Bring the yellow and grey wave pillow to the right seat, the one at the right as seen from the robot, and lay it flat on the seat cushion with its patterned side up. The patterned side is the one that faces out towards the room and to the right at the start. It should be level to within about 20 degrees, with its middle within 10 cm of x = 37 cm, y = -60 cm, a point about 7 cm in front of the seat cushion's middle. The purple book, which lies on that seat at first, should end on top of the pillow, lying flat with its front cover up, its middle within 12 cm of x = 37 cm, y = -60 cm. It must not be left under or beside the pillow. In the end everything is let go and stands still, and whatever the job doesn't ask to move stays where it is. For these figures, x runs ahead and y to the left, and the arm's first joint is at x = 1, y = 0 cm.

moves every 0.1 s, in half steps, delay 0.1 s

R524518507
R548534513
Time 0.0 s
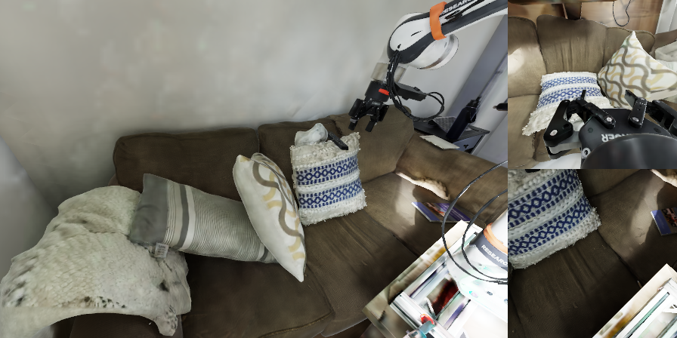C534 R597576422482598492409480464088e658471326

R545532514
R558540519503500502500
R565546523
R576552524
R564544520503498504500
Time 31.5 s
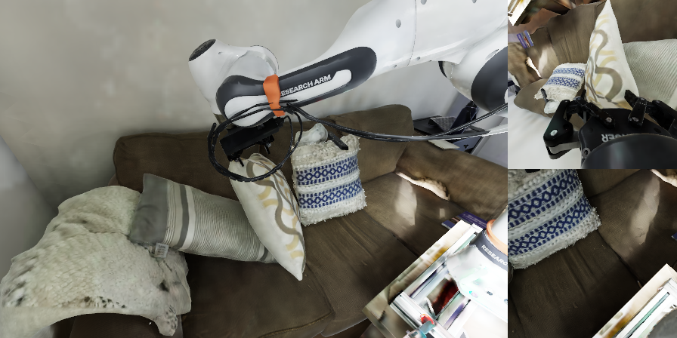C534 R502588391535590528411541480088e591507336

R455494498506504501500
R466494499504504500500
R472492500504504500500
R478492502504506500500
R481492501503506499500
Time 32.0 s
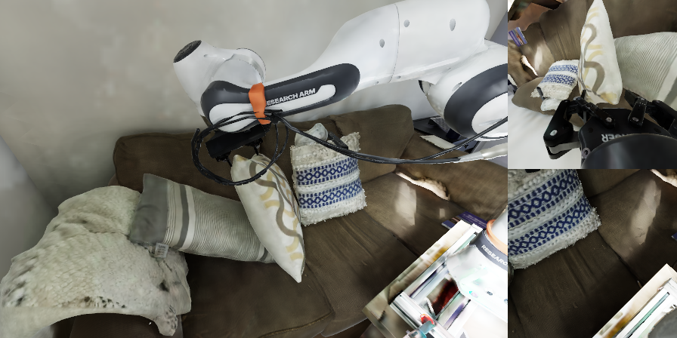C534 R494589391532590531410539482088e586516336

R484494500
R484494500503504499500
R484494500e484540507
R491494500
R498492499
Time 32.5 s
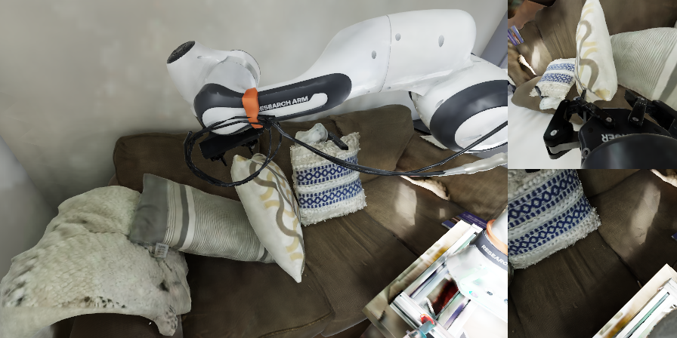C534 R489589391530589533409537483088e584521337

R504492497
R506492497
R507492495
R507492495
R505492496
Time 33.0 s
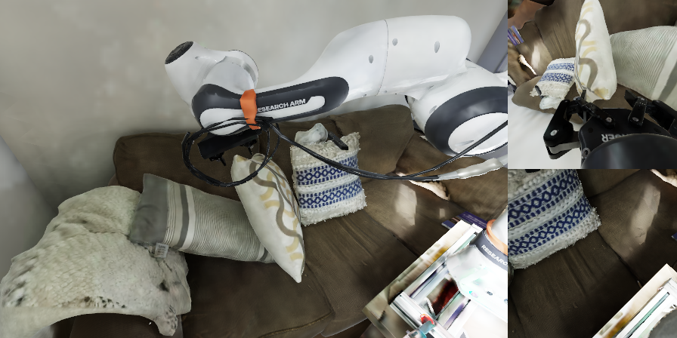C534 R489589392531589533409538484088e583522337

R502496497
hold
hold
hold
hold
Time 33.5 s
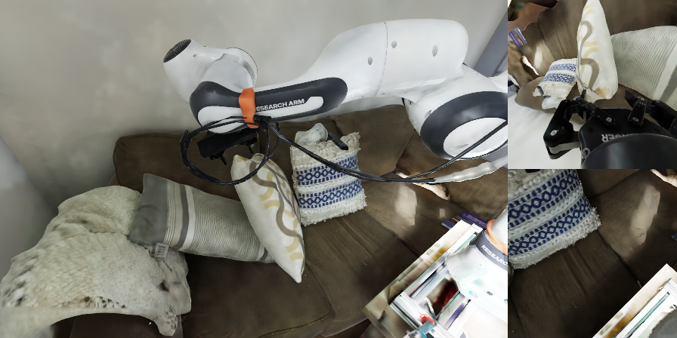C534 R490588391532589533409539484088e582524338

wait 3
R508518502497502501500
R516538504497504498500
R516538504497504498500
R517546507497504498500
R514544508496504500500
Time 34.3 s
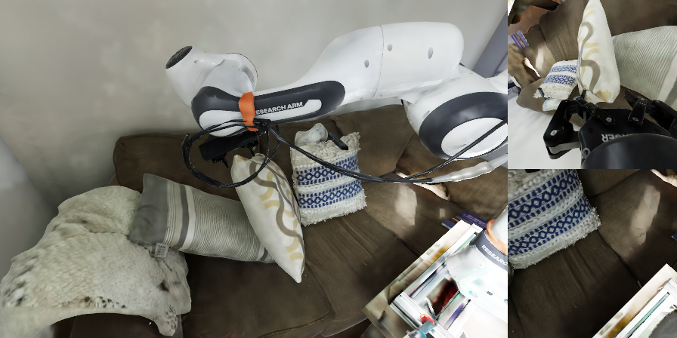C534 R492592392535588531410541486088e582524338

R512544507
R509534505
R506530506497500501500
R507524504e504488500
R506522506
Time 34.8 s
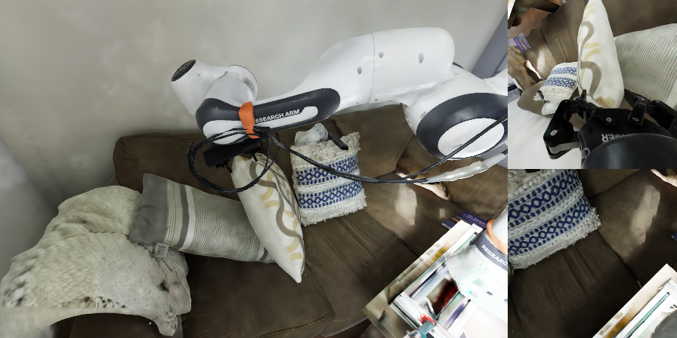C534 R494598394537588530410542487088e582525339

R504520505
R503520506
R505520507
R506520510
R507518508
